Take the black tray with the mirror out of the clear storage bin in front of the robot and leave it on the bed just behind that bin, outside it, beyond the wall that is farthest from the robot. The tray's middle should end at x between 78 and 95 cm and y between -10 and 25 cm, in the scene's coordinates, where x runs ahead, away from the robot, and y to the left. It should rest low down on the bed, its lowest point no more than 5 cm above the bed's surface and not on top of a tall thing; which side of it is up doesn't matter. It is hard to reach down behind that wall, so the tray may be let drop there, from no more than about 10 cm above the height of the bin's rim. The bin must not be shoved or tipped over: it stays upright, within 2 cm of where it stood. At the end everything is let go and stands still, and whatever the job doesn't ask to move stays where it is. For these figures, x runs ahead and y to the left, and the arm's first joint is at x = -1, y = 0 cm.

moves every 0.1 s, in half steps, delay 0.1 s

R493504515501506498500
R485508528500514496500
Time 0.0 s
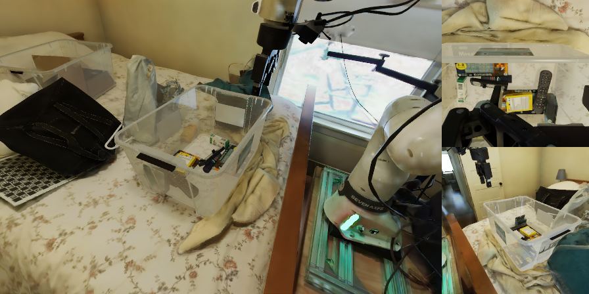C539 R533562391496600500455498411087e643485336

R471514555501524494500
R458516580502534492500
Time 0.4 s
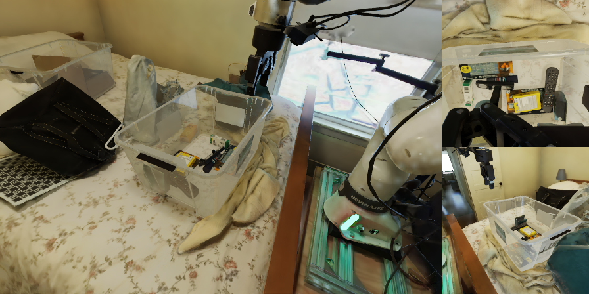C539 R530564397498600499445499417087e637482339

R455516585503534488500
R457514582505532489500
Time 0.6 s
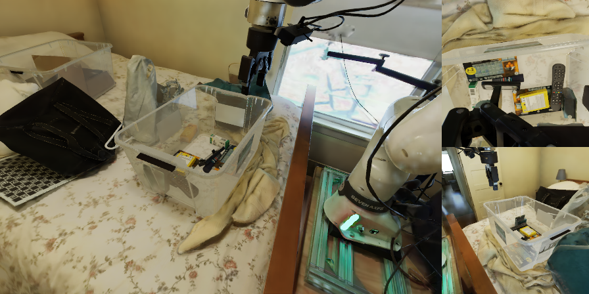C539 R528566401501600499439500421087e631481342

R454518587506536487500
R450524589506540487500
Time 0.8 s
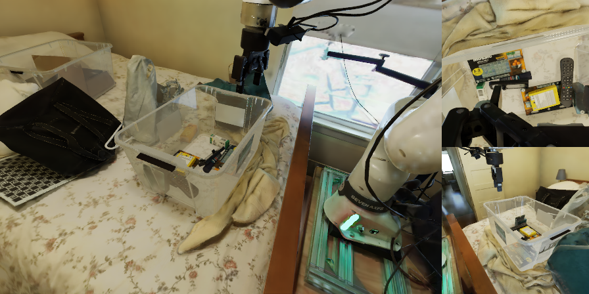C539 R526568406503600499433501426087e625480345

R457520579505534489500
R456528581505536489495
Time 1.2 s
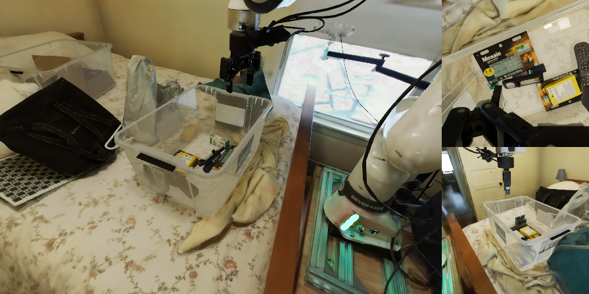C539 R521572416508600499421506439082e614479352

R460534574505536489500
R459540576505540489500
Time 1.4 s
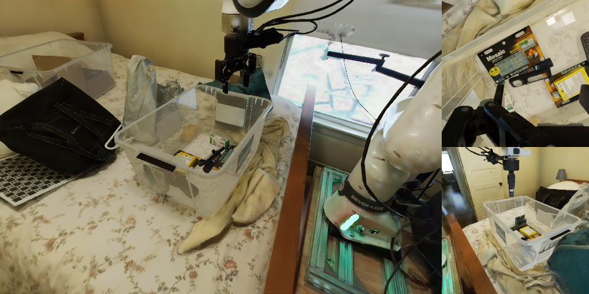C539 R519575421511599498416508446082e609479356

R467532566505534489500
R466540568505536489500
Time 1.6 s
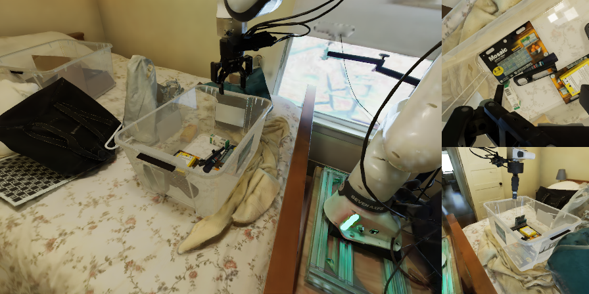C539 R516579425513599498412510454082e604480360

R466546571504540486500
R472536561505532489500
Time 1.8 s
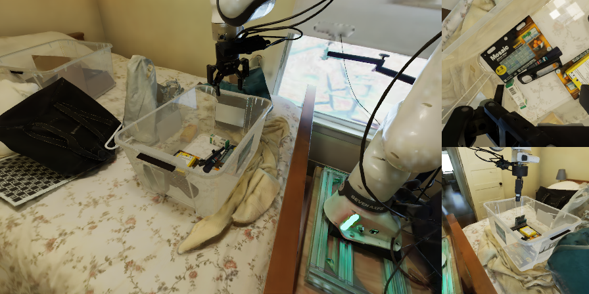C539 R514582429515599497408513462082e599482363

R474546562503536488500
R476552563504540486500
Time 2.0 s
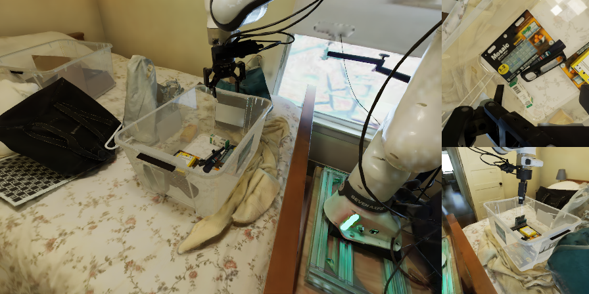C539 R512586432517599496406515469082e595484367

R481542554503534488500
R481552554502534485500
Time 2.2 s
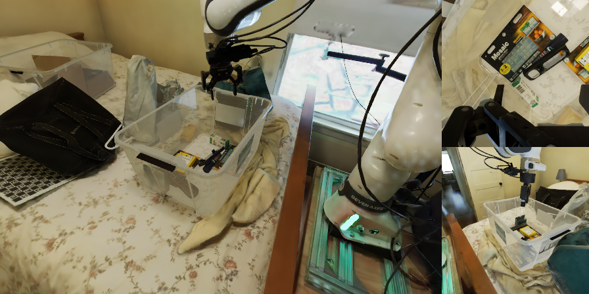C539 R511590436518598495404517478082e591486370

R484560553502538485500
R486550546503534488500
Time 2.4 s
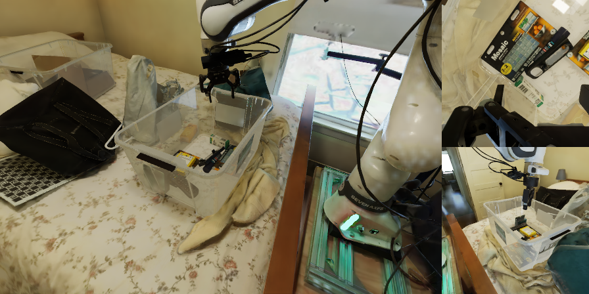C539 R510595438520598494403519486082e587488374

R486558546502536485500
R487564544502538485500
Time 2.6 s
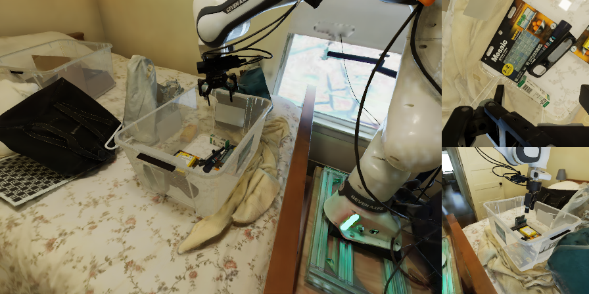C539 R509600441522597492403522494082e583491377

R489556538501534487500
R490566536501534487495
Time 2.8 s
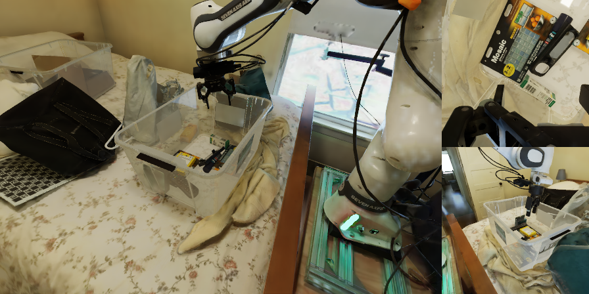C539 R508605444524597491403525503082e579494380

R489572533501538487495
R488568528500536488500
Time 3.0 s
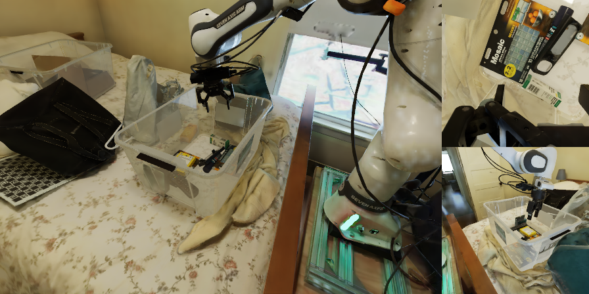C539 R508611446526596489404527510077e576497383

R488574523500536488500
R489580519499538490500
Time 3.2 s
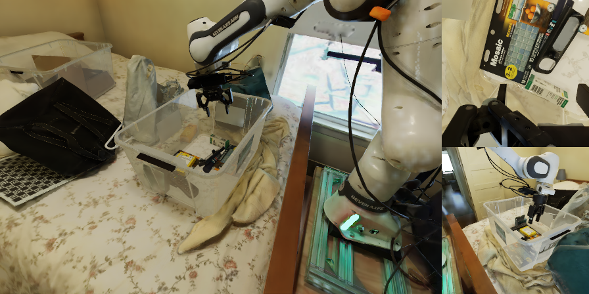C539 R508617448528595488406530518077e573501385

R488578516501538491500
R488584516501538491500
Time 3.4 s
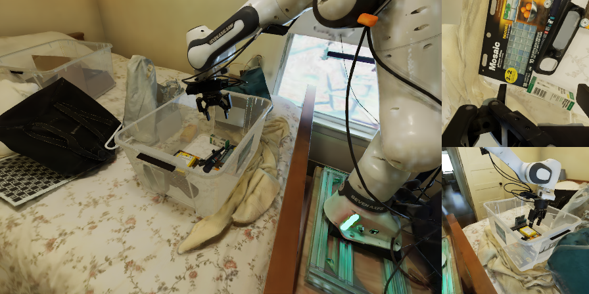C539 R509623448530594485409533526077e570505388

R487586518501538491500
R485584517502536492500
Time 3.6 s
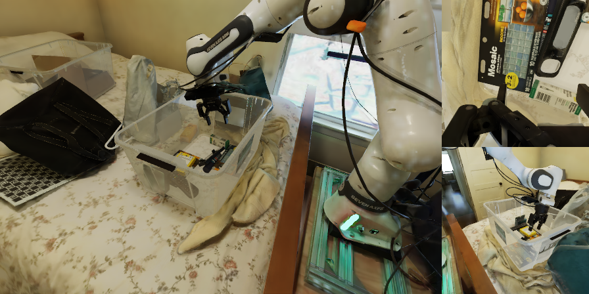C539 R509630449531593482413535534077e567509390

R483562516503526495500
R482554515502524497500
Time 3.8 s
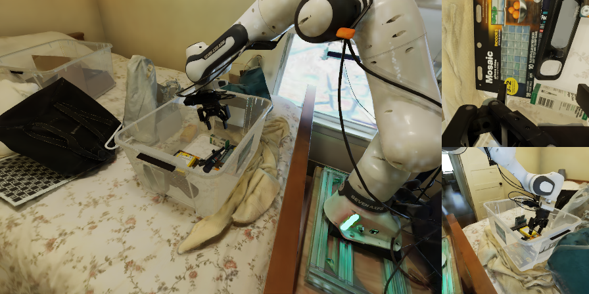C539 R510636450532593480416537540077e565512392

R483542513502522497500
R483536513501520498500
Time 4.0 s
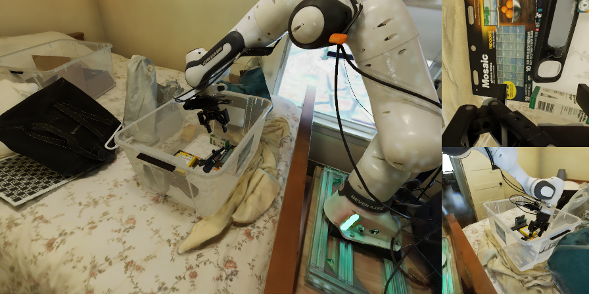C539 R509640450532592479419538544077e563515393

R484532511503518499500
R487528511503516499500
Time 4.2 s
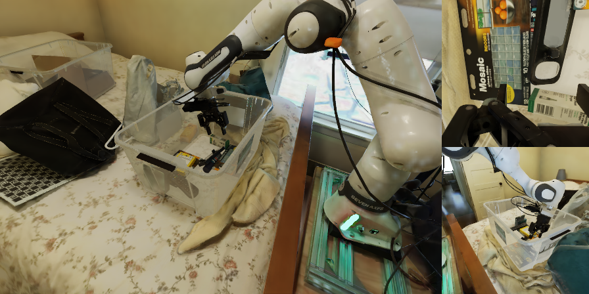C539 R509643451532592478420539547077e562518394

R486524508503514499500
R488520509501512498500
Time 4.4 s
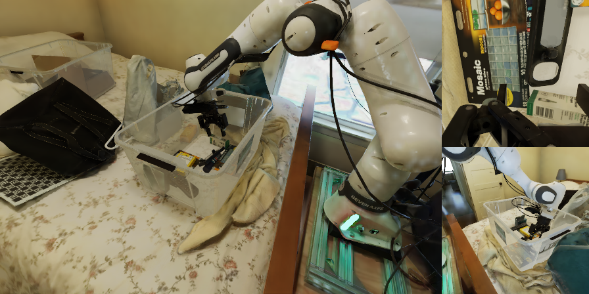C539 R509645451532592478422539549077e562519395

R486518508501512498500
R489518507501512498500
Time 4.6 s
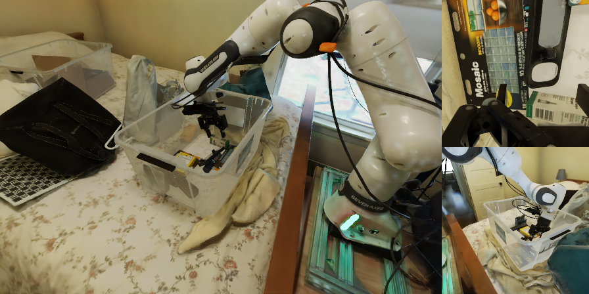C539 R509646451532592477423539550077e561520396

R489516507501512498500
R490510505500510500500
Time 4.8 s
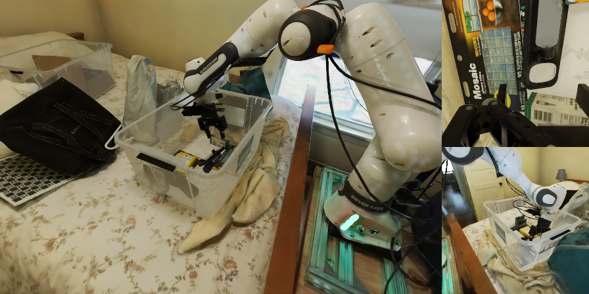C539 R509648451532592477424540552077e561522396

R490504505500508500500
R489498503502506501500
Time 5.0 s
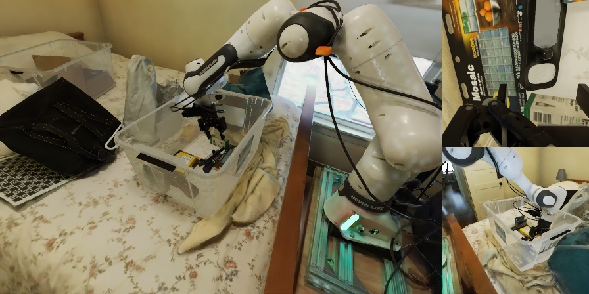C539 R509649452532592477425540552077e560522396

R489496503
R490496501
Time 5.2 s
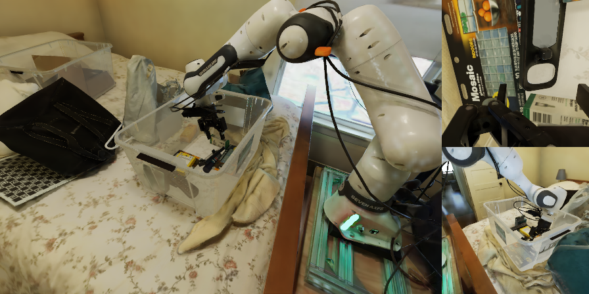C539 R509649452532592477425540553077e560523396

R492496502
R492496502
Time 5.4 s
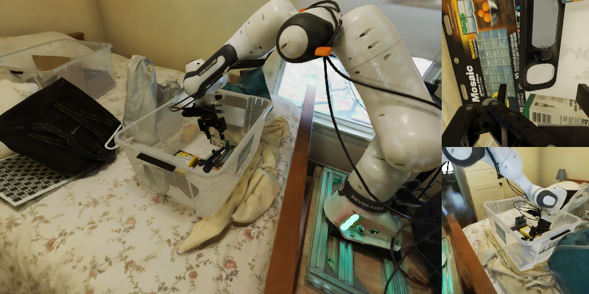C539 R508649452532592476425540553077e560523396

R495498501
hold
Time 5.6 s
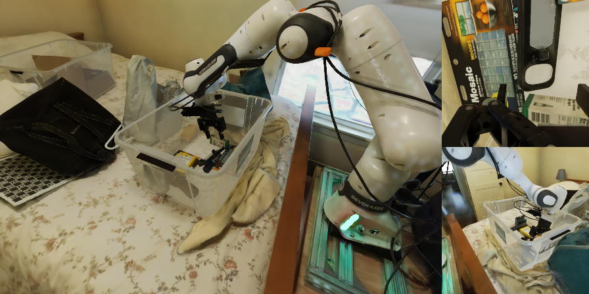C539 R507648452531592477426539554077e560523396

hold
hold
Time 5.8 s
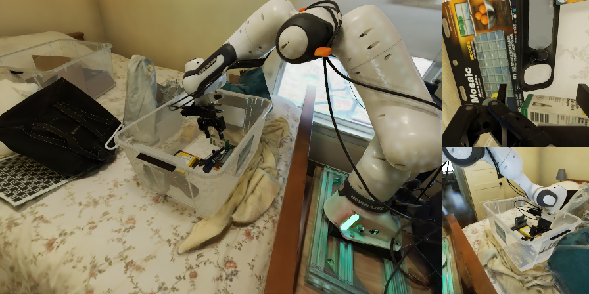C539 R507648452531592477426539554077e560523396

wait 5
R505516496
R510534492
R517558487
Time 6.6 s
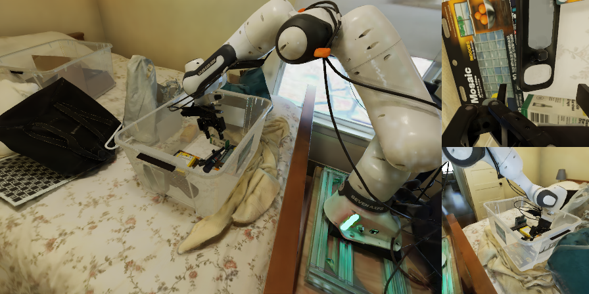C539 R508649452532592476426540554077e559524396

R521576485
R525578482
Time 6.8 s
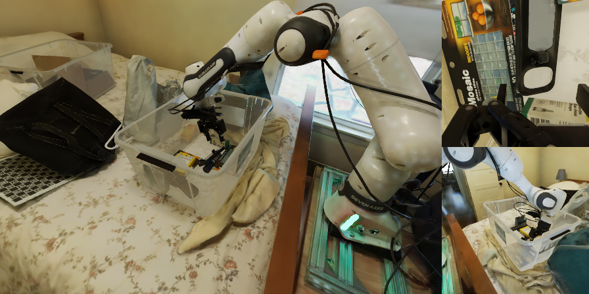C539 R509654451532592476426540554077e559525397

R526572481
R520554482
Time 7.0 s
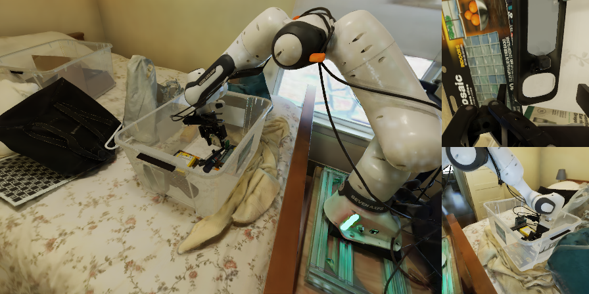C539 R511661450532592476426540555077e558528397

R517538484
R512522488
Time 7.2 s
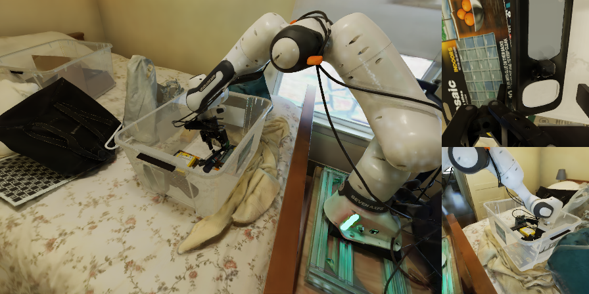C539 R512665449532592476427540555077e557529398

R508514491
R505506491
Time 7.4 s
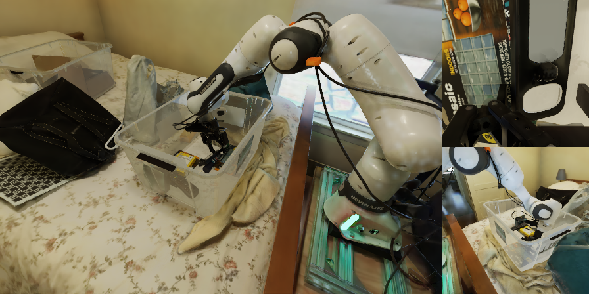C539 R512666449532592476427540555077e557529398

R505504491
R505504491499500502460
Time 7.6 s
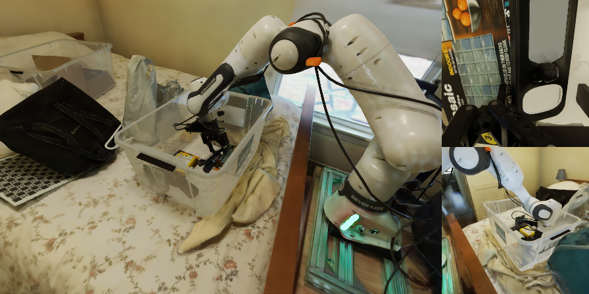C539 R512666449532592476427540555077e557529398

R505504491499500502460
R508504491499500502460
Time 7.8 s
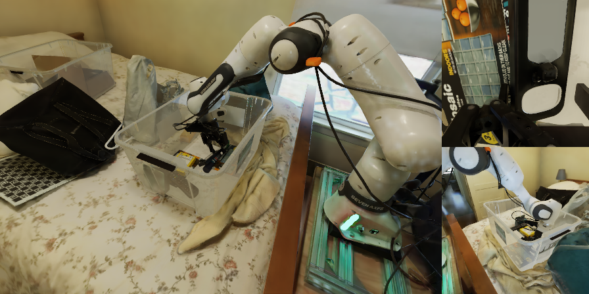C539 R512666449532592476426540555064e557529398

R511504490499498502460
R511506490499498502460
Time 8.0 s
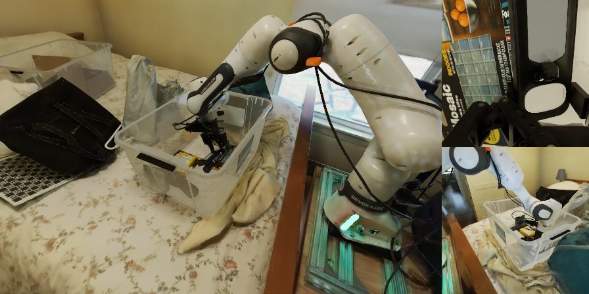C539 R512666449531592476426539555061e557529398

R511506490499498502460
R513498487497498501460
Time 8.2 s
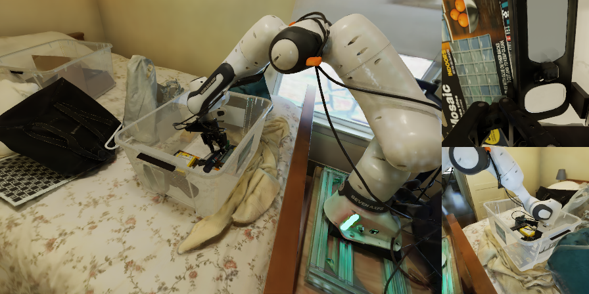C539 R512666449531592477426539555061e557529398

R517492484
R520486482
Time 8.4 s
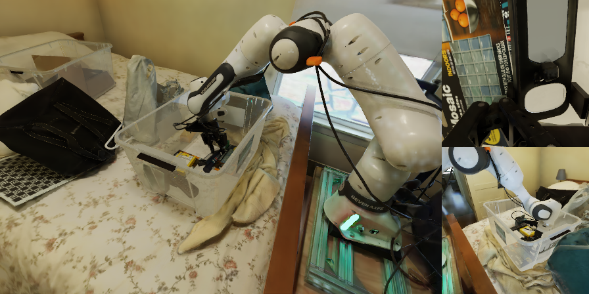C539 R512666449531592476426539555061e557529397

R523482481
R520472482
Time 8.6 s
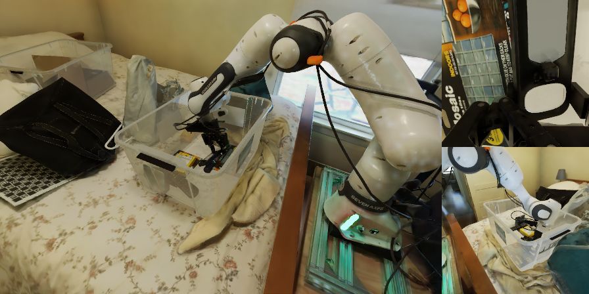C539 R513665448531592476427540555061e558528397

R518464485
R512444488
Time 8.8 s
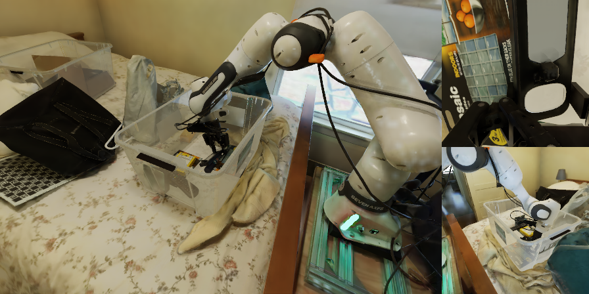C539 R515665447532592475427540555061e558526397

R506426494
R502396497
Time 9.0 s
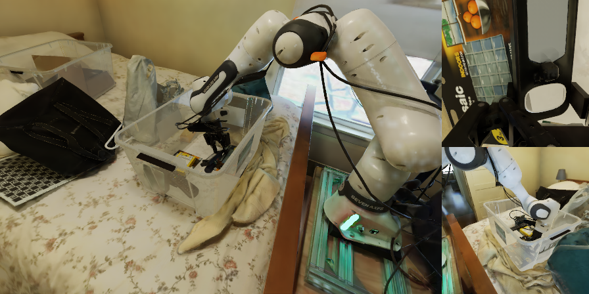C539 R515663446531592475427540555061e559524396

R502372497
R497348489
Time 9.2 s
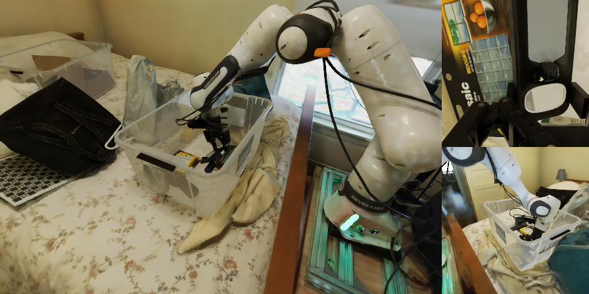C539 R514656447531592476427539556061e561521395

R490334485
R477332477502494501490
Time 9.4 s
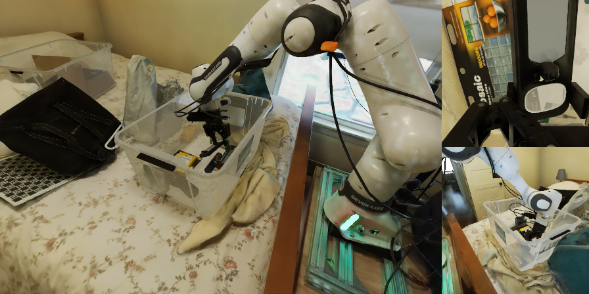C539 R513646446530592476426539556061e563516393

R464336471504494505490
R447348463508490510490
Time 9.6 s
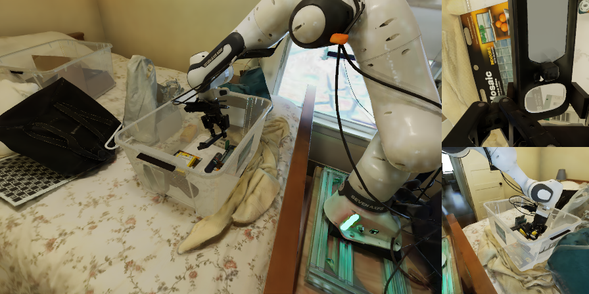C539 R509635445529593477425537555061e565511390

R437356457512488514490
R426368453513488517490
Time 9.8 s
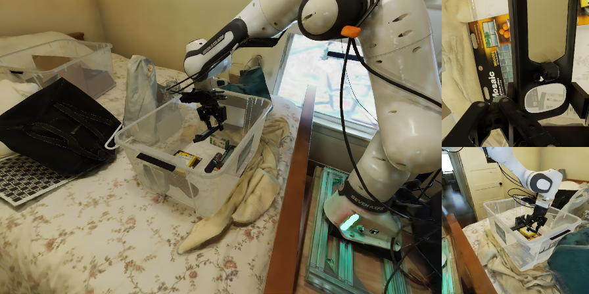C539 R504626443525595480422532553061e567506386

R419374448513488517490
R412380449513490517490
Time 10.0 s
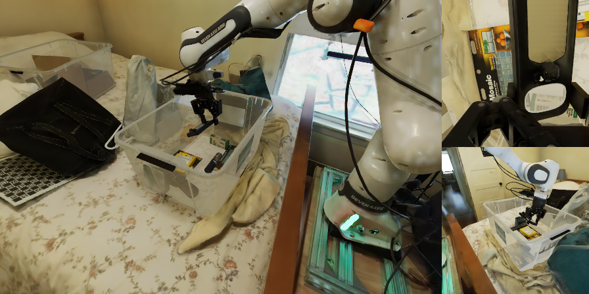C539 R497617439521596483419527551061e568502382

R408382451513490517490
R404384458515490518490
